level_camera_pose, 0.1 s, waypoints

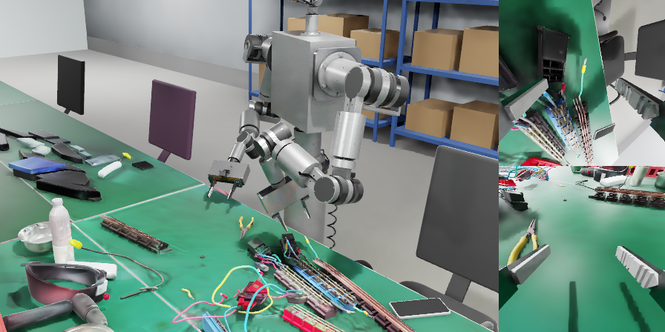R -114 824 1930, -31 53 -79, -93 2 37, 78. L 151 777 1611, 40 91 13, 86 -42 29, 78. Camera 899, 0 34 94, 100 0 0
R472706733469553421407502537078 L538694653540591513586458529078

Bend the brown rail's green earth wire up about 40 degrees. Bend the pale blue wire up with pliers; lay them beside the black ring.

R492707727484551416402500519078
